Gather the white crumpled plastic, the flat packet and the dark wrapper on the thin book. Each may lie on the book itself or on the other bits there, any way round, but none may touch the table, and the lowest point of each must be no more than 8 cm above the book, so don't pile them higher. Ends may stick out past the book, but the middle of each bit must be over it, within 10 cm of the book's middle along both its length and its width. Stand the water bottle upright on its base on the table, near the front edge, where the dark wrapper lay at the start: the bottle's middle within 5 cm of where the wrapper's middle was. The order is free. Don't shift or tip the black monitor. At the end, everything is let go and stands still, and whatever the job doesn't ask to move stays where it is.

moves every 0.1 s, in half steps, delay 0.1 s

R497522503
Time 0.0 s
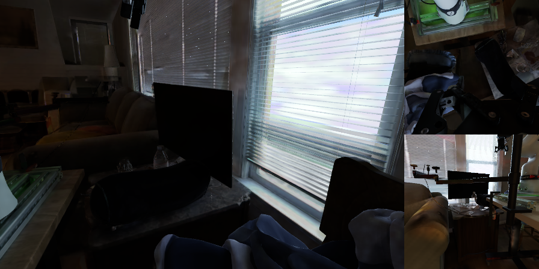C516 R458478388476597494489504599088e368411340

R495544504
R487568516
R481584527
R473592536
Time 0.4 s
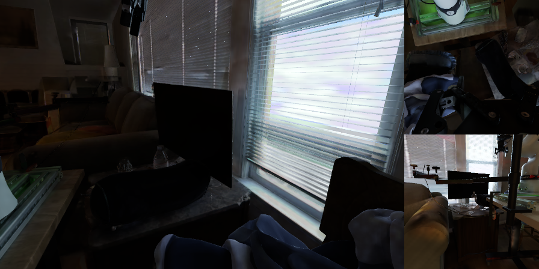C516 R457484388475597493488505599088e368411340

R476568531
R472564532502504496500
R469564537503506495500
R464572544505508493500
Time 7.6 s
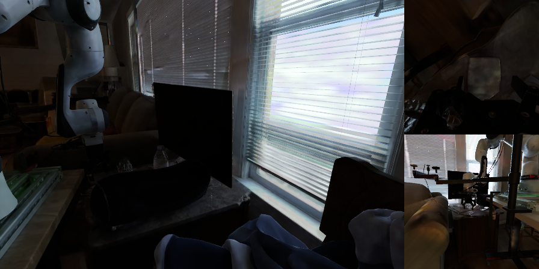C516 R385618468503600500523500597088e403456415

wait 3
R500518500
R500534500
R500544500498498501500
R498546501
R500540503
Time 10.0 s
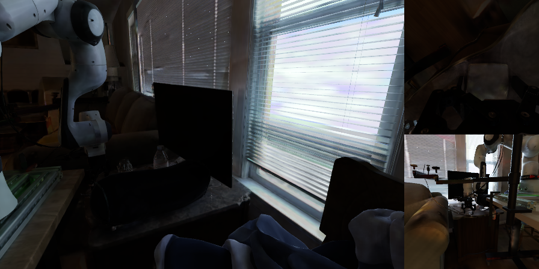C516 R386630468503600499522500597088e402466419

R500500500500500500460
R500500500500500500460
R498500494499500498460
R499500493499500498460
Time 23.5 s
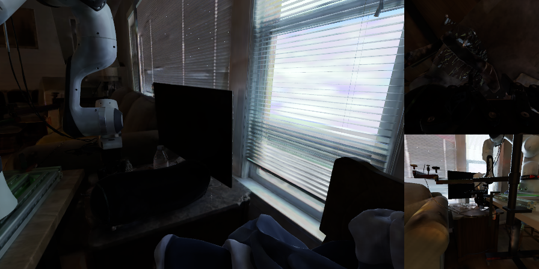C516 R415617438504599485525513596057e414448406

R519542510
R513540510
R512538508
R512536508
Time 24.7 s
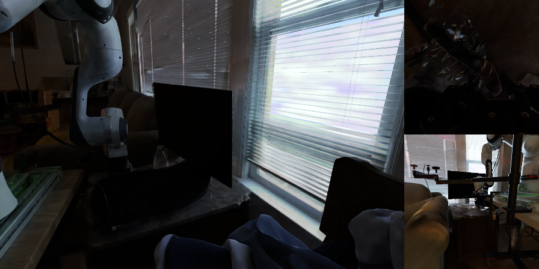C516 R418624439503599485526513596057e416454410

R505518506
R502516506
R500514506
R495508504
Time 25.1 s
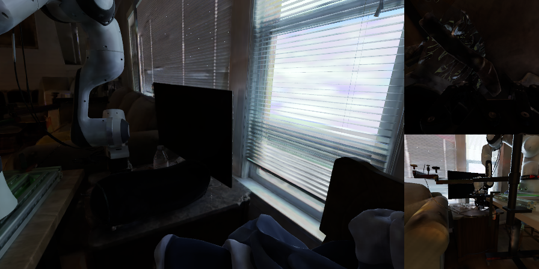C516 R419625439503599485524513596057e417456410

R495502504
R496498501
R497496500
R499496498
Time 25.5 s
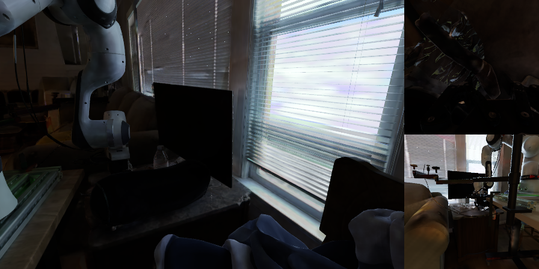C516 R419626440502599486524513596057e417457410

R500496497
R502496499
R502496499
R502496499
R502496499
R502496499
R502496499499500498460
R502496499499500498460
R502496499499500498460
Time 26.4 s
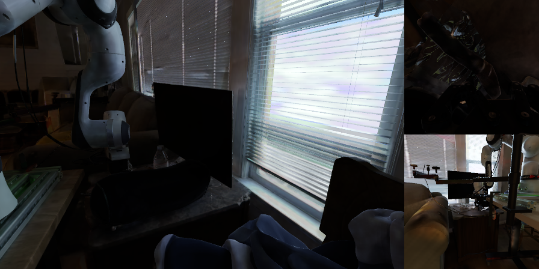C516 R419626440502599486524513596049e417457410

R502496499499500498460
R500496497499500498464
R500498494499500498469
R499500493499500498469
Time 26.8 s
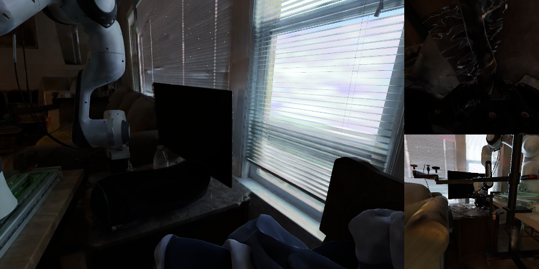C516 R419626440502599486524513596030e417457410

R499500493499500498469
R500500494
R500500494
hold
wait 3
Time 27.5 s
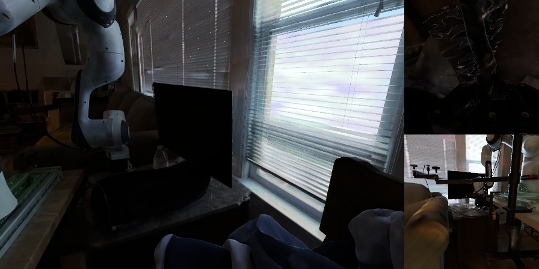C516 R419626439503599486523513596030e417457410

hold
hold
hold
R498476507
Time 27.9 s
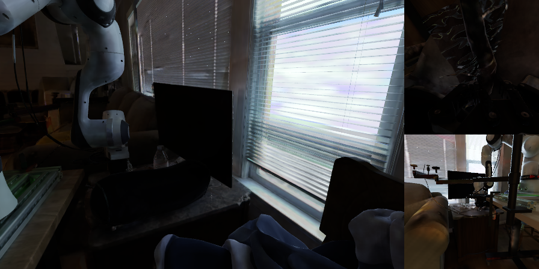C516 R419626439503599485524513596030e416455410

R496454514
R494410526
R490374535
R492350552500498503490
R497340558
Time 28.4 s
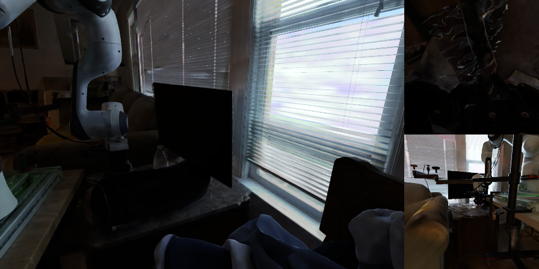C516 R418616443504599486524513596030e415449406

R505368567500494506490
R510402570500494506490
R512434576500494506490
R508466562498494507490
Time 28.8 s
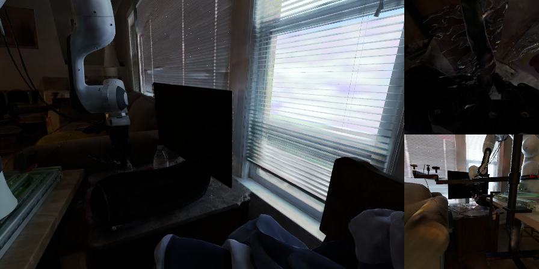C516 R419597453506599486522512597030e414437397

R511484575499494508490
R514494585499494508490
R519500602499494508490
R513508589499496508490
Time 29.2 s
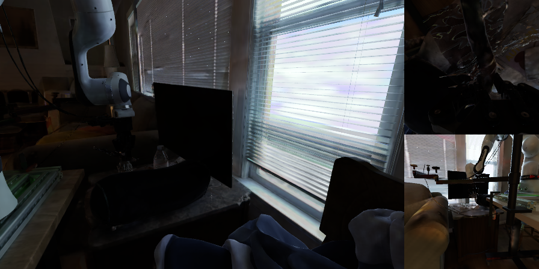C516 R422591462507599486520513597030e414436397

R512518595501496510490
R513524599499496511490
R516526608499494511490
R511524593499496511490
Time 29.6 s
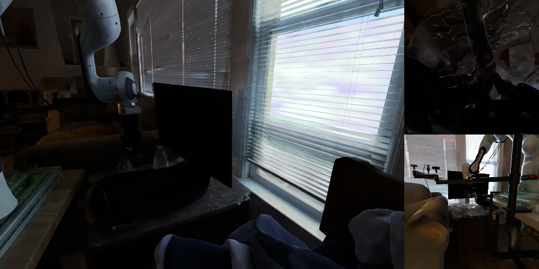C516 R426590474508599486518512598030e415441401

R509530597498496510490
R508532601498496510490
R509534613499494508490
R505532595501496510490
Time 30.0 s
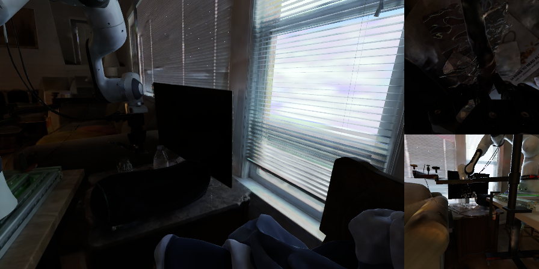C516 R429592484508599486517513598030e416448405

R507544594501496510490
R511554593499496511490
R513560602499494511490
R510556586499496511490
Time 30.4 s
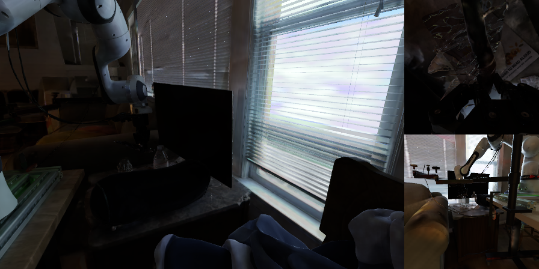C516 R431594495508599486515513598030e416457410

R510566586501496510490
R512576585499496508490
R514584591499496508490
R511574575499498508490
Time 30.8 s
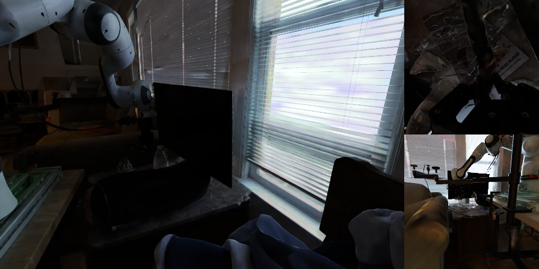C516 R433602506508599485512514598030e416471416

R508580562501498510490
R508580546502498509490
R507576539502498509490
R506570532502500509490
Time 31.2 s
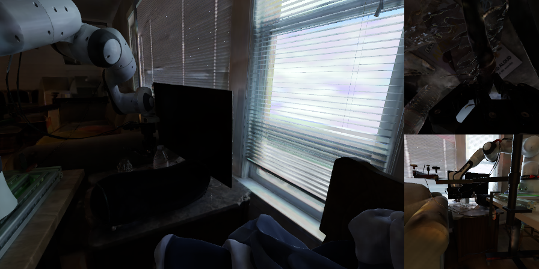C516 R434610512508599485512514598030e414484419

R504558526502500509490
R503550521501500507475
R503544516501500507475
R502540512499498508475
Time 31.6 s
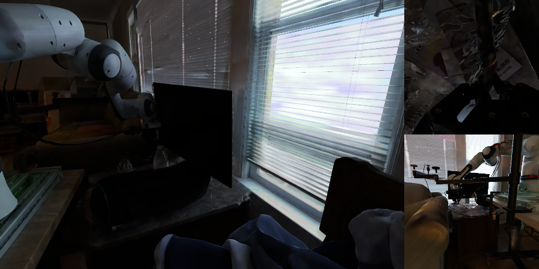C516 R434616514508599486512513598025e413492420

R501540510501498510490
R501540507502500509490
R501540507502500509490
R501534504501500507490
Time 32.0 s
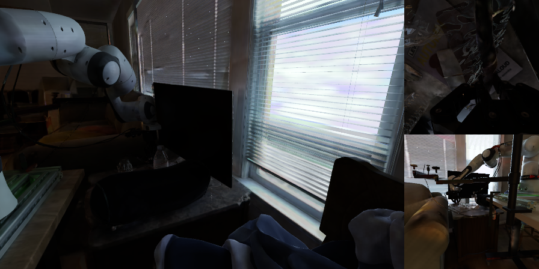C516 R435619515508599485511514598025e412497420

R501528507501500507490
R500522506501500507490
R500520506501500510490
R500518503501500510490
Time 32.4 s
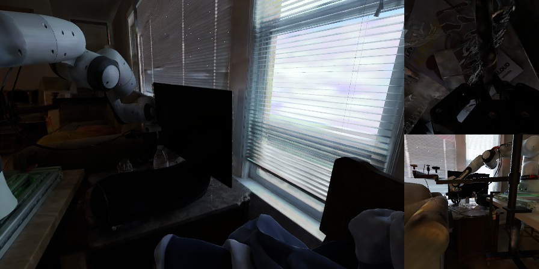C516 R435621516508599486512513598025e411500420

R501518502501500510490
R503514503502500506490
R505508506
R505500506
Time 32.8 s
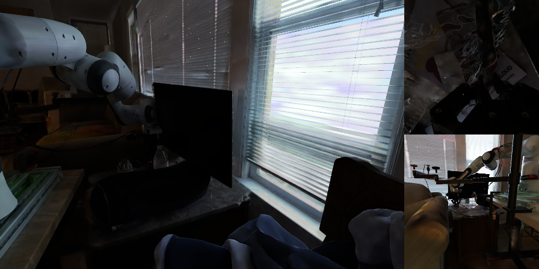C516 R434623515505599485511515598025e411502420

R505496506
R503496503
hold
hold
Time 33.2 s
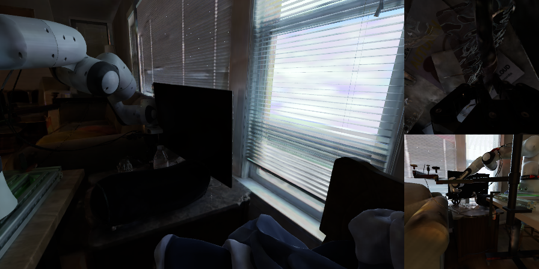C516 R435623516504599486511514598025e411503420

hold
hold
R500498500500500500527
R500498500500500500527
R500478497500498500527
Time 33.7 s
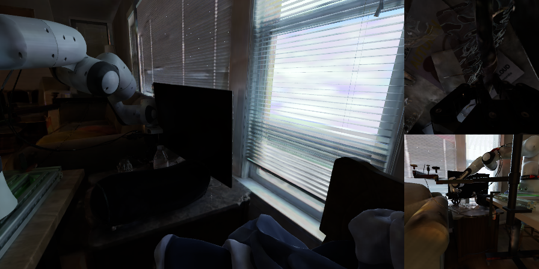C516 R435623516504599486511514598033e411503420

R500460494500498500518
R503420485501490502509
R502386475503482503500
R505360451503470503500
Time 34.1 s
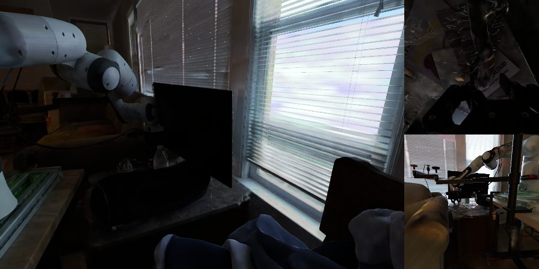C516 R435619517505599488509512599052e412498419

R504348428503464503500
R507352397503456503500
R497396400500466503500
R493410380498462504500
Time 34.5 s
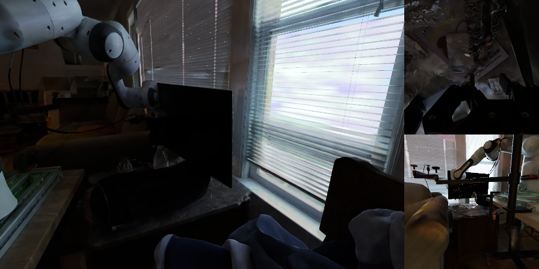C516 R440599515504600493494508600052e418476416

R496418372501456504500
R505406370504450505500
R518392364507448505500
R525384360507446505500
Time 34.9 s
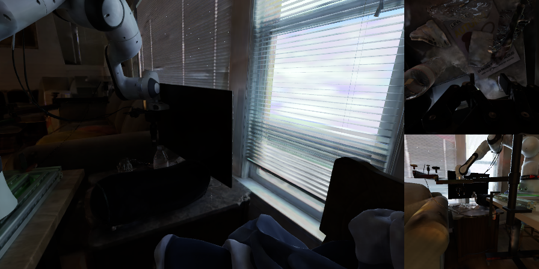C516 R442588501501600494475506597052e423457407

R513412392506460500500
R511428402504466499500
R507442410504470499500
R510446413504470502500
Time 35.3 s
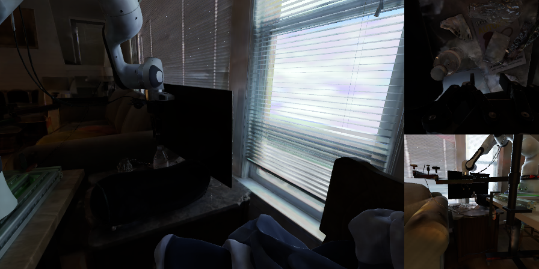C516 R448576487500600497457503590052e427442394

R518458413504472502500
R521468419504478502500
R516480429503482500500
R506486442503486500500
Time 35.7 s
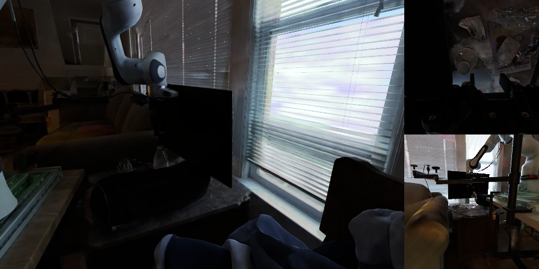C516 R453572476499600497446502584052e428436386

R498486460503488500500
R495488470504492499500
R495490475504494499500
R496492477504496499500
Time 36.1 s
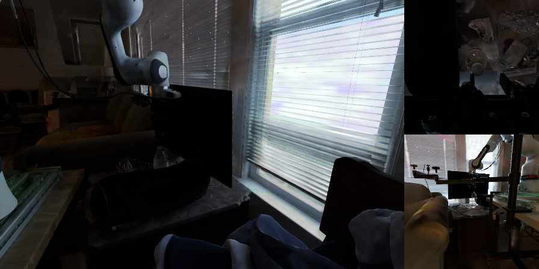C516 R456572470498600497443501582052e429434383

R497494479
R499494480
R499494480
R499494483
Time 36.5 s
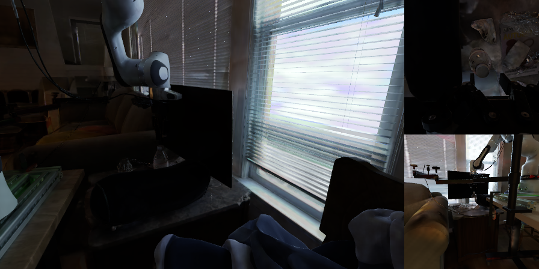C516 R457573468497600498443500582052e430434382

R495492485
R494490490
R494488492
R493486495502496496500
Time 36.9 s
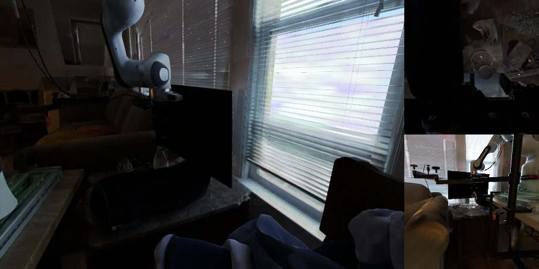C516 R457574466497600498443500582052e430434381

R493486495502496496500
R495488494
R495490494
R497494497
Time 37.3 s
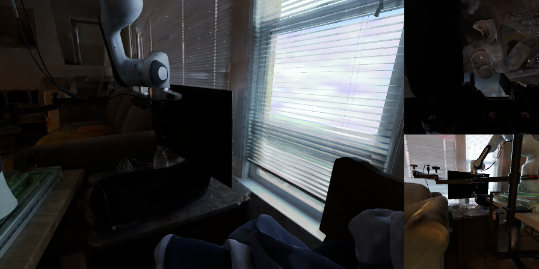C516 R457573466498600499442500581052e429432380

hold
hold
R500502503
R500504503
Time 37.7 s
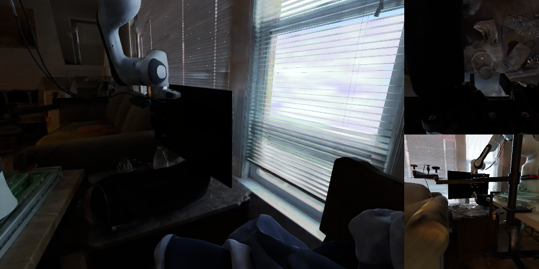C516 R457572465499600499442500581052e428431380

R500504503
R500504503
R500504503
R500504503
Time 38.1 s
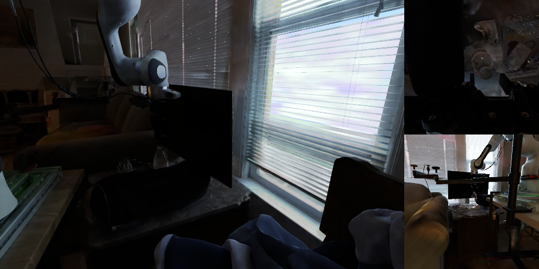C516 R457572465499600499441500581052e428431380

R500504503
R500504503
R501518504500500500510
R501528504500500503510
R501536504500500503507
R502536506
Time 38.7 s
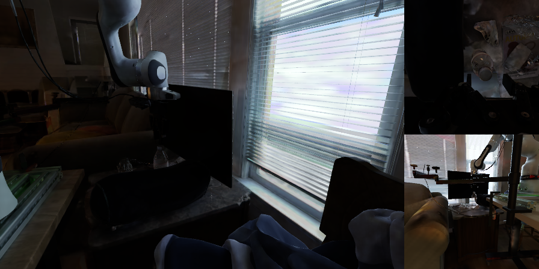C516 R456574465498600499440500580062e429432380

R506534508
R508528509
R509526511
R510524512
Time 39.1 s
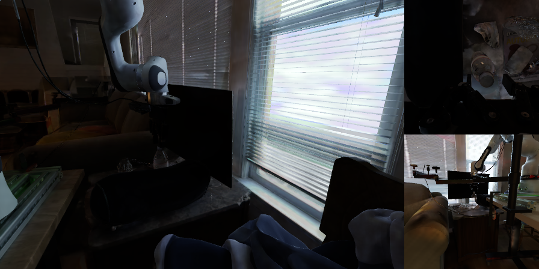C516 R455578465497600499440500580062e430434382

R512524511
R512520511
R511514509
R511510509
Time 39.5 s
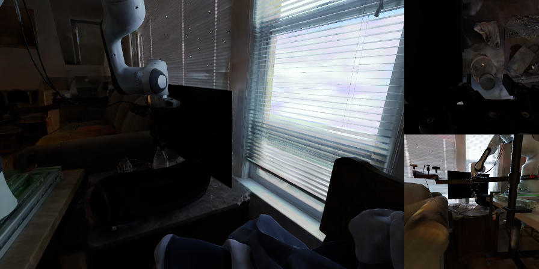C516 R455580465497600499440500580062e431436383

R511506509
R511504509
R511504509
R508504509
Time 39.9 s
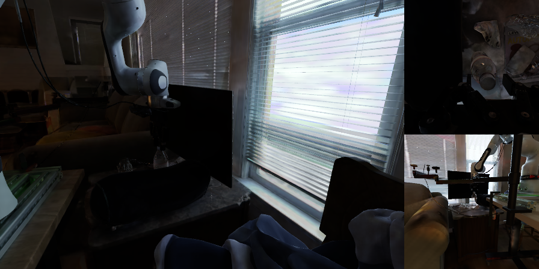C516 R456581465498600499440500580062e432436383

R505504506
R503504503
hold
hold
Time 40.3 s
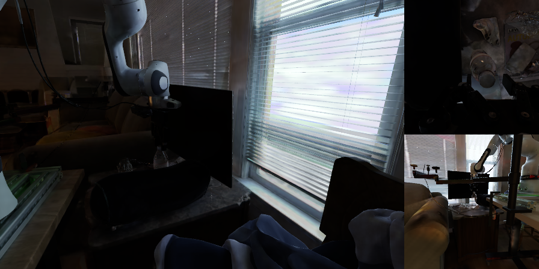C516 R456581466498600499441500581062e432437384

hold
R500498497
R500498497
R499498496
R499498496
R499498496
R499498496
R499498496499500498460
R499498496499500498460
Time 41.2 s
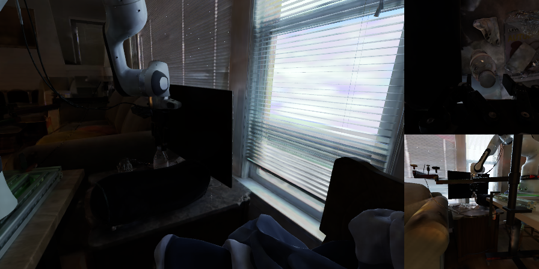C516 R457582466498600499441500581060e432437384

R497498497499500498460
R497498497500500500460
R497498497500500500460
R499498496500500500468
